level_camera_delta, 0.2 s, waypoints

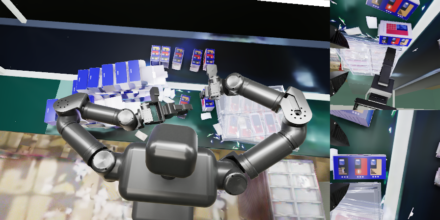R 265 1009 440, 9 97 21, 99 -10 5, 62. L 128 913 326, 86 45 24, 44 -89 9, 39. Camera 1122, 1 94 33, 100 -1 0

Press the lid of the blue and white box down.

R479521508494501496461 L500500500500500500501
